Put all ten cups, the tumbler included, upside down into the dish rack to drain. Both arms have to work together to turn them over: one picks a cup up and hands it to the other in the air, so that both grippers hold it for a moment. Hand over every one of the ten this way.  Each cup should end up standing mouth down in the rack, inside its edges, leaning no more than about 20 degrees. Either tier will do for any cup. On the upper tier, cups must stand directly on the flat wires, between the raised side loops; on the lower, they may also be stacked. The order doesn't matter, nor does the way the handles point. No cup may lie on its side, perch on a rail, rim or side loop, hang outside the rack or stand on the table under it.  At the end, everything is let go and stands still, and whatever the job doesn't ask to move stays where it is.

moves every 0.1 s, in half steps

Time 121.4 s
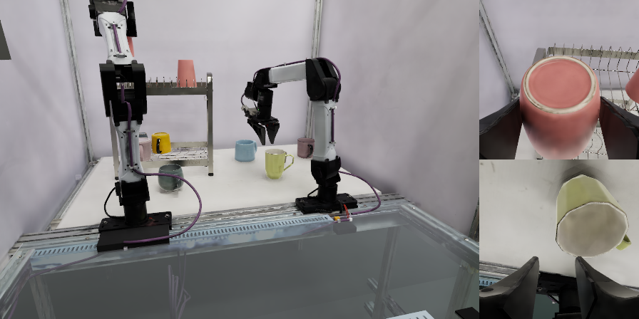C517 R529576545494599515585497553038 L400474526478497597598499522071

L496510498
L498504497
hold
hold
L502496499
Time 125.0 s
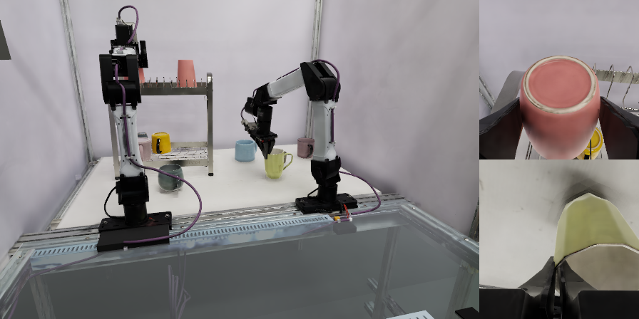C517 R528591546493599515585498553004 L392499575476497597597499524071

L505544506488500497490
L505546506488502497490
L505546506488502497490
L505544506489502499490
L505540506489500499490
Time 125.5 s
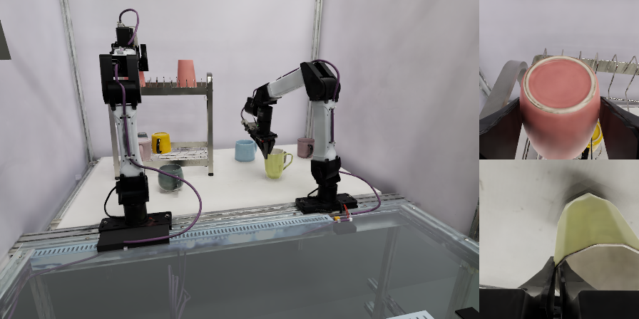C517 R528591546493599515585498553004 L392503575476502597597499524071

L508538507489500499490
L508532507490502497490
L508528507492502499490
L505526506494502499490
L504522505
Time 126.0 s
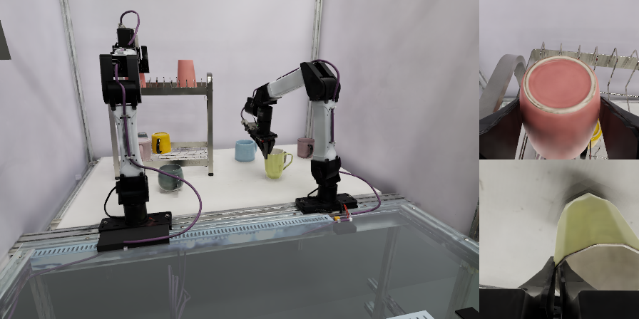C517 R528591546493599515585498553004 L393505575476504597597499524071

L504522505
L504520505
L504516505
L504506505
hold
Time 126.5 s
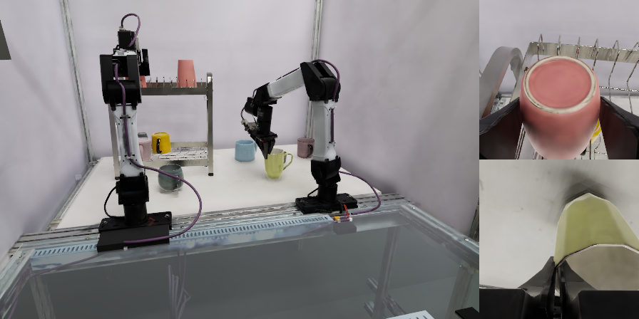C517 R528591546493599515585498553004 L393508575476506597597499524071

hold
hold
L498496501
hold
hold
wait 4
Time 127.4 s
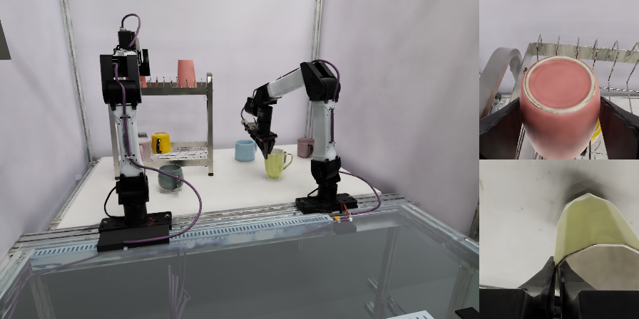C517 R528591546493599515585498553004 L393508576476506597597499524071

R500486503502498503496 L498506501497500500515
R499470506507498505496 L498514501494500499515
R495440509511498514496 L500518500493500498515
R491412512516498523496 L500530497488500497500
R490404513517498525496 L499538496483500495500
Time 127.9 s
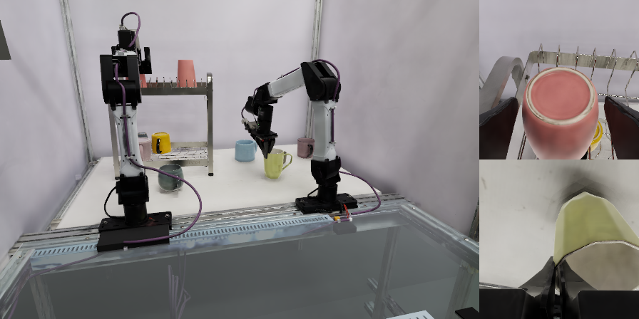C517 R528589546490598515585501553004 L393505576476502597597499524085

R480388510523496536496 L504536482483500495500
R472386504525494544496 L507530467483498495500
R466396496523492548496 L515522438482498494500
R459406494525492551496 L522514412484498492500
R458422495524492547496 L526514403481500492500
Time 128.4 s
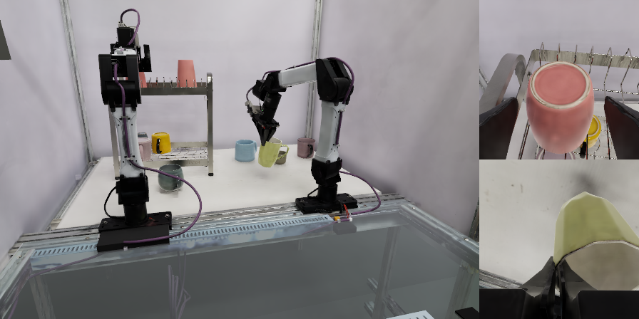C517 R525576545470593523583513554004 L395501570476500597597500524085

R457432493524492547496 L532518401480500485500
R453430496523492548496 L537534408476500479500
R452426500524492550496 L537560418469500471500
R447418501526494553496 L548572422465500462500
R446412502527494557496 L555576424464500454500
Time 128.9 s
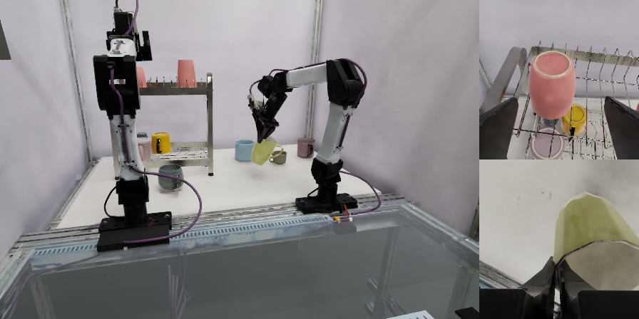C517 R520572542452584526577525559004 L402493554477499597597493523085

R448412502528496555496 L556578428466500453500
R448408498527494557496 L560576425465500452500
R446404496528494559496 L561574422465500449500
R449408497526494556496 L554576430463500453500
R448402495527494557496 L557574427465500452500
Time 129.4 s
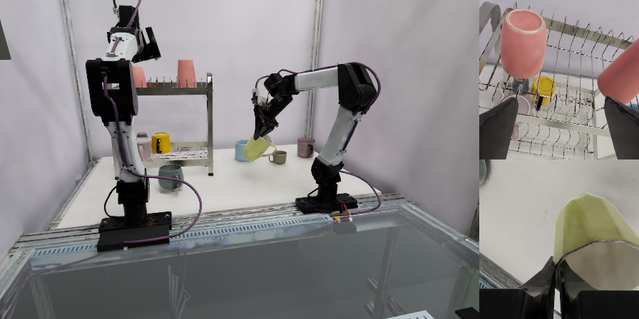C517 R516567539436571530570537561004 L413496543482510598594473520085

R447398494528492559496 L562570426465500452500
R451402495528492555496 L555566431467500458500
R450396491527492557496 L558564429468500456500
R447390488530490561496 L560564427468498456500
R451396490529490556496 L553566438469498461500
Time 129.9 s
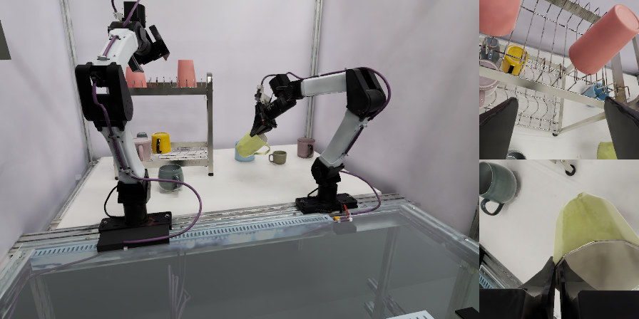C517 R512564536425556533563547562004 L426498533489519598587454518085

R451390483528488559496 L556570438468498459500
R448382480531488562496 L554576440467494458500
R454388483530490558496 L546578449468494462500
R454384477531488559496 L552588449466496460505
R454380477533490561496 L549602456464492460505
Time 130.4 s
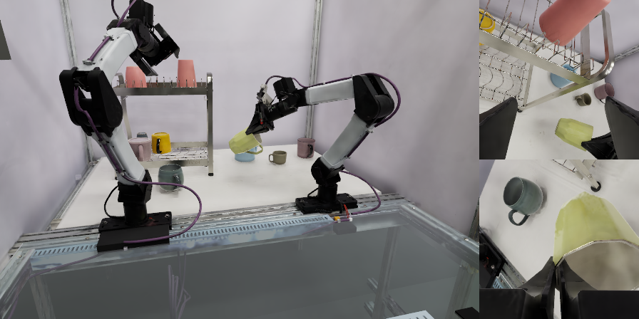C517 R508561533415541534553556564004 L438500525498522597575436516088

R460384481532490557496 L543602464463494466500
R459382476531490559496 L550606466463494466500
R460374478533492561496 L546606471464492464500
R464378480533492558496 L537602473467492470500
R467374478533494561496 L544602475468494469500
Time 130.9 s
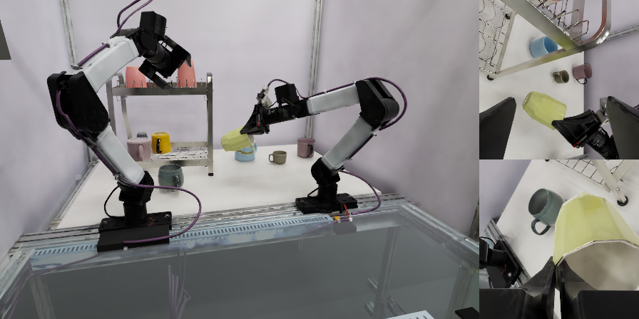C517 R503559529409525533541562567004 L451510520508530595560423520090

R470370481534496562496 L544600481471492467500
R474372483533498561496 L540594484474492470500
R472368481534498562496 L549596487475494469500
R475364481533498565496 L546592494477492467500
R476366483533500565496 L543590494478492469500
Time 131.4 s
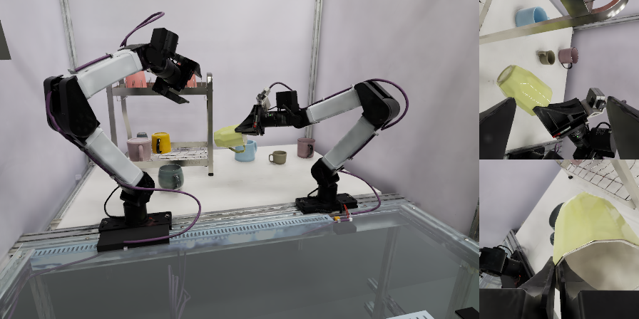C517 R498556525405508532529565570004 L462521518516534592544413525090

R479370483533500561496 L538586496479492473500
R485372487530500558496 L529576498481492476500
R490372487530500555496 L523570497482492481500
R496374488528502552496 L518566496482492486500
R497380487528502549496 L512562496483494491500
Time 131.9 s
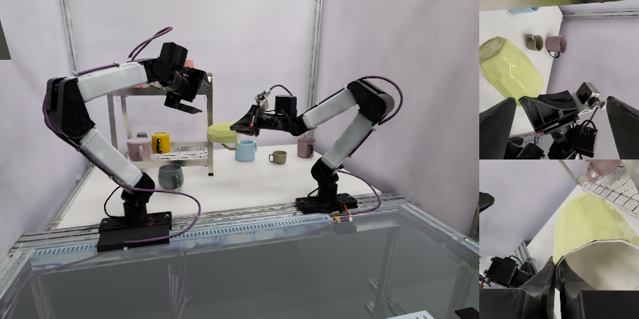C517 R494553524405495531520566573004 L470528519522534591528408527090

R500384484526502546496 L506560495483494495500
R503388488525502544496 L502562496483494498500
R504392489523502543496 L503562495483494501500
R504394489522500541496 L502562493483496501500
R505394486522500541496 L502564493481496502500
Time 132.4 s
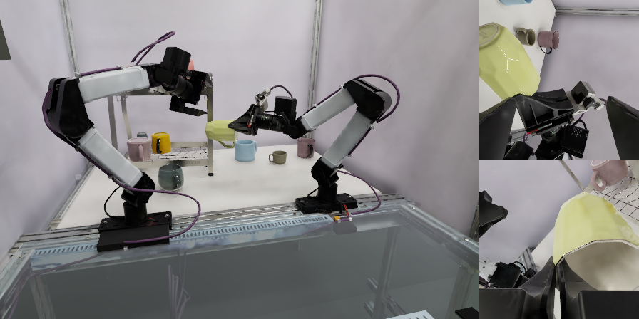C517 R493551523406489531517565574004 L473529519524532592522406527090

R506396485521500540496 L498566494481496505500
R509396485522500538496 L495562494482496506500
R510398487521500537496 L492558493482496509500
R510400490522502534496 L491558492482496509500
R510404490522502534496 L491558492483496511500
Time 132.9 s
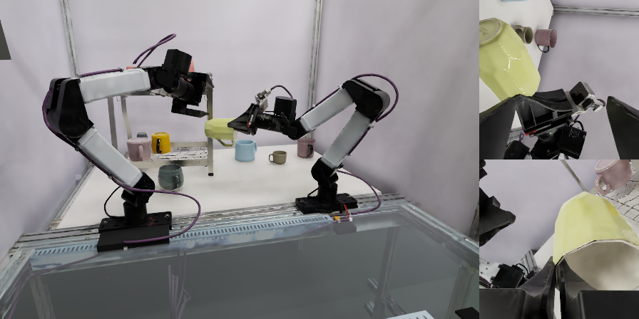C517 R492550523406486531515565574004 L474530519525532591519406528090

R510404490520502532496 L488558491481496512500
R510406490520500532496 L488554491484496512500
R511414491518500529496 L488544491486498511500
R509424493515500526496 L489538493487498510500
R508440494513500520496 L492528493489500509500
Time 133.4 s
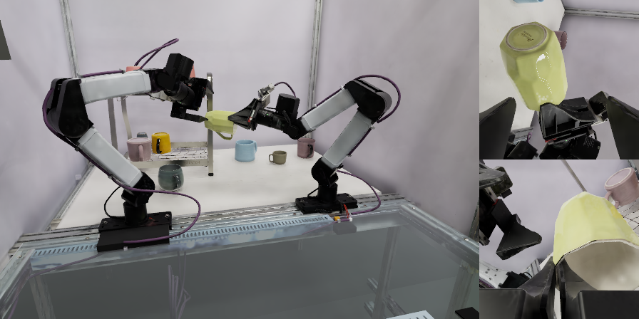C517 R493543522408476530510562578004 L474536518522538590521408533090

R505456496510500515496 L495518497494500505500
R502472499506500508496 L497508500
R500486500
hold
R498506501
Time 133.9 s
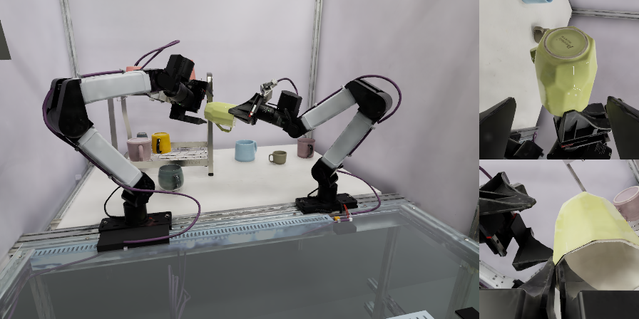C517 R494537521409469529506559580004 L473537518522540589523409535090

R498510501
R498508501
R498508501 L503498500
R498508501 L504498499
R498508501 L503498498
R498508501 L502498499
R498506501
R498504501
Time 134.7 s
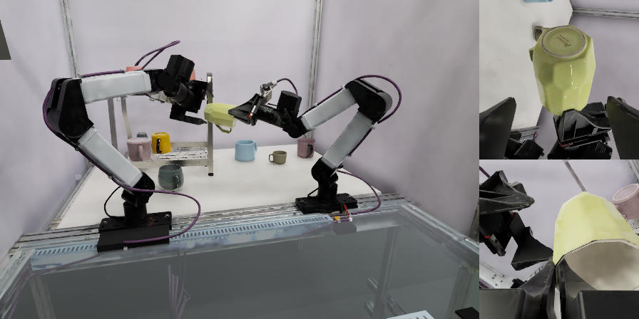C517 R493538522409471529506560580004 L473538518522540589523409536090

L502496499
L500496500
L500494500
L498494501
L514490515506498495500
L526486530508496491500
L536500553508496491500
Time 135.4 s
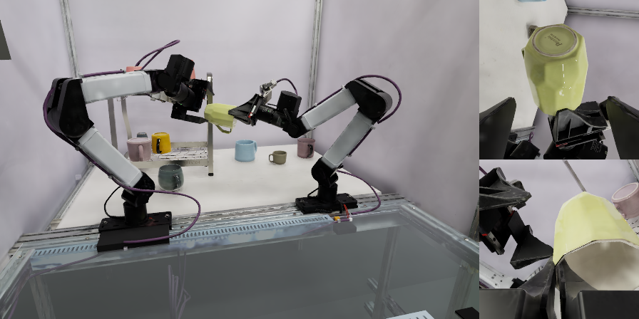C517 R493538522409471529507560580004 L475536519523537590521408533090

L535512564507496492500
L530518561503496495500
L520518551
L509506541503498498500
L506500536
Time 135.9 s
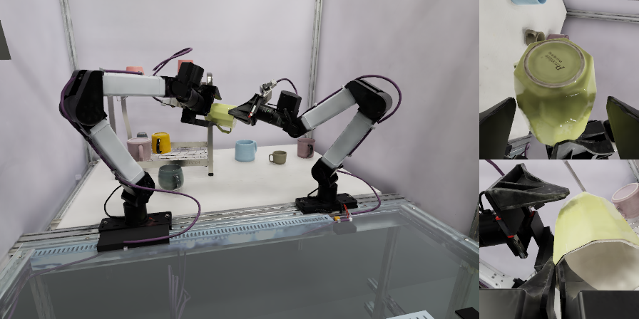C517 R493538522409471529507560580004 L480541529522538590520408534090

L506508533
L504506525
L502506519500500503500
L498510514
L497514515497498505500
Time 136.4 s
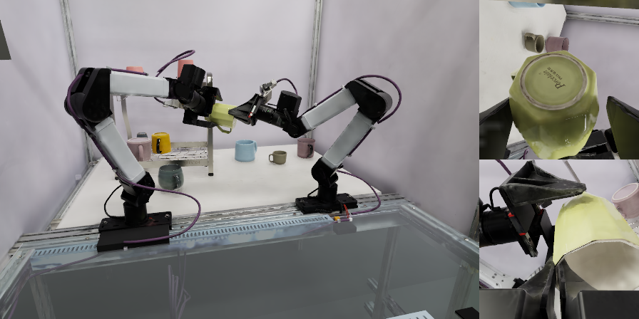C517 R493538522409471529507560580004 L481543532522538590519408534090

L497514515
L496512511
L496508508
L495504507
L497504505
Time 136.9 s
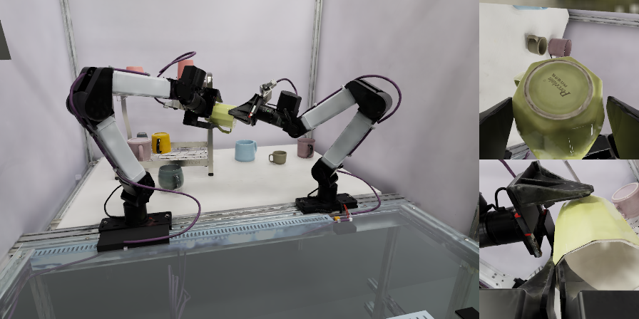C517 R493538522409471529507560580004 L480544533521539590520408535090

L494504502
L494502499
L494502499498500504460
L494502499498500504460
L494500499500500503460
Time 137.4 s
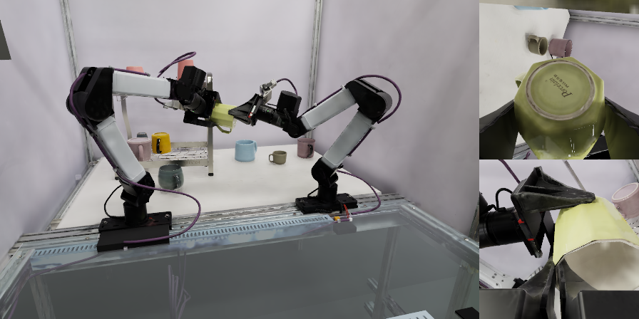C517 R493538522409471529507560580004 L480545533521539590520409535075

L496500501498500501460
L496500501498500501460
L497500500500500503460
hold
L497500500
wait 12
L497502500
L497502500
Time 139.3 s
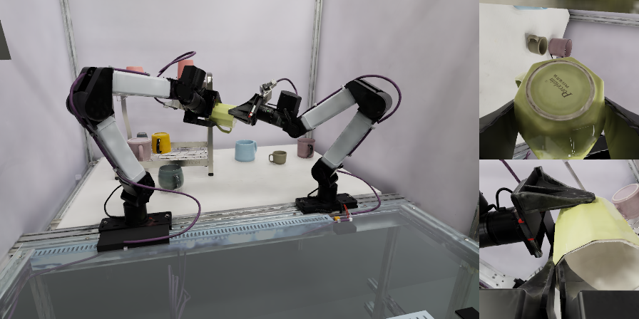C517 R493538522409471529506560580004 L480544533521539590521409535075

L497502500
L497502500
L497502500
L497502500
L497502500
L497502500
L497502500
L497502500
hold
R494524499494498492496 L507484502503500495490
R490548500490496485496 L517464505509504488490
R483570501486496476524 L525446506514506482490
R478592502481494469524 L535428508519508475490
R494594499481494469521 L530428509520508474490
R513594495482496471500 L530416515522506467490
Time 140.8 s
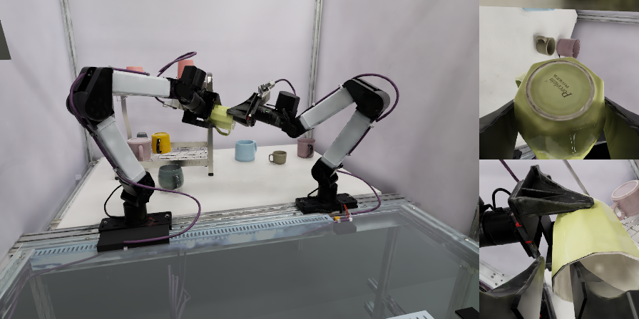C517 R492539522408472529507561579027 L480546532520542589526410536075

R548592493482498471500 L521414517524506466490
R574598490481498469500 L510412520523504464490
R570606496478500469500 L509410518523504464490
R558624513467502458500 L502402516525506467490
R548644529454502447500 L497396512526506472490
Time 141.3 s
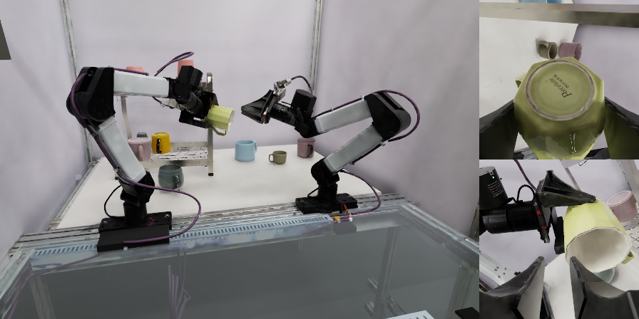C517 R506537521410470531509557582027 L476546534519543588527411537075

R529648531452502449500 L503396508528508471490
R529642541447506445500 L499378506532506480490
R525632541445506446500 L499364506536508487490
R522614534453504453500 L505366506534506486490
R530622545449510451500 L496356508538504493490
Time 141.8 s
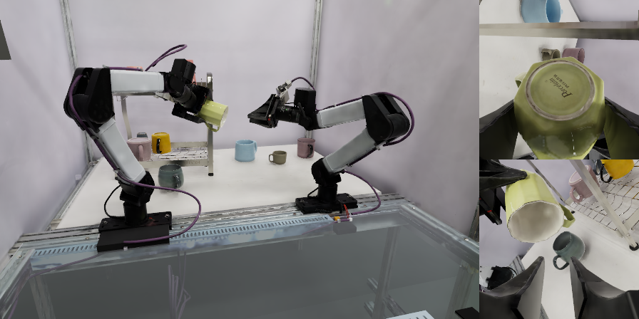C517 R512546532410493542528565571027 L470541534517541590535412534075

R533634542444510448500 L491356505538504500490
R529620531451508454500 L495372507536504497490
R537620537450510453500 L487366505538500500490
R542624534447510452500 L481364505539500505490
R536612523452508459500 L489376506536500500490
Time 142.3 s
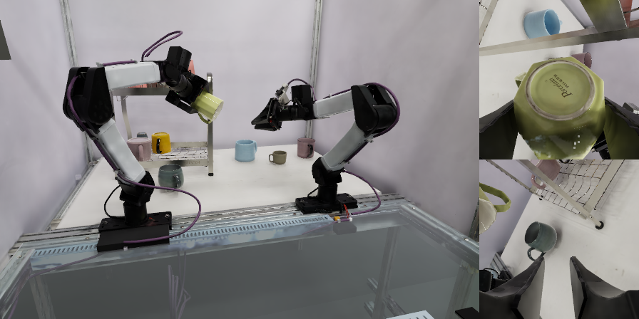C517 R517554543415517550547568557027 L465532533513538592551418527075

R545606528451512460500 L483364508540500502490
R550610525447514458500 L479362506541500506490
R560604537446518454500 L472360504540500515490
R567602547446522454500 L465354504540498519490
R569610540442522452509 L464358503540498522490
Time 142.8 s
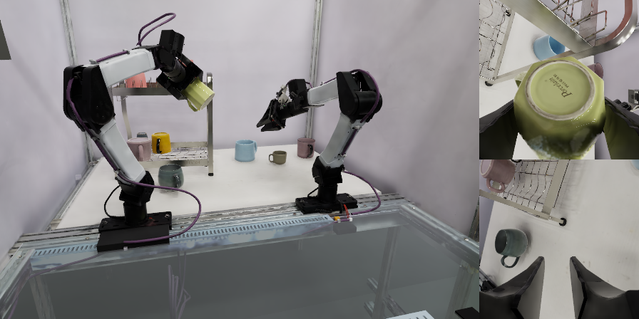C517 R523561556426539555565565540028 L458519532506532595568429520075

R572614533440522453509 L464370506538498526490
R572610530440524453510 L465378507537500527490
R574606526440524453500 L466380509535500528490
R576604522439524454500 L467378510535502528490
R577602521439524454500 L469376512538502529490
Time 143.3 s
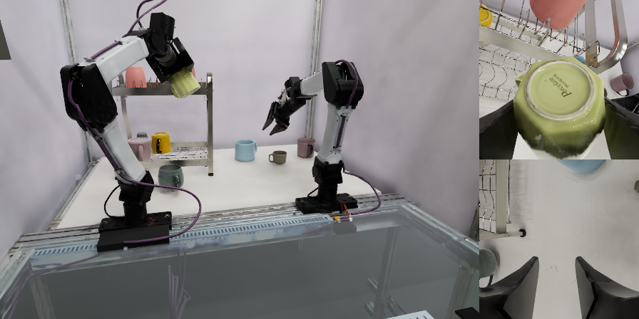C517 R532569573446563556582555517038 L447507531497525597586451515075

R579602517437524455500 L469376512538504529490
R580600511436524454500 L471376512538504529490
R582598507434524455500 L473374511538506529490
R581594503434526455500 L479374512538510529490
R582592497434526458500 L479376512538510529490
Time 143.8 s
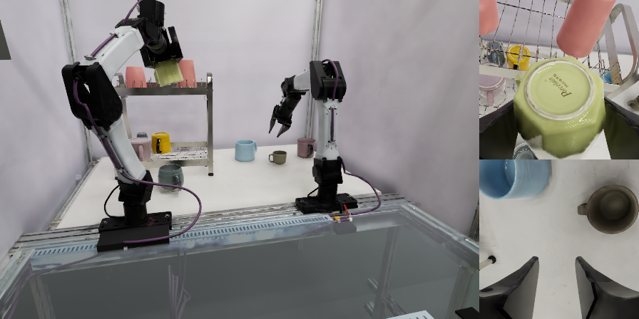C517 R542576589469581549592538495038 L436496531489518598596478515075

R579588487436524461500 L486380511535512526490
R569580468438520467500 L497390512535514518490
R562574456442518472500 L505398513534514511490
R555566450445516475500 L510406513535516506490
R549560449447516478500 L513410513534514501490
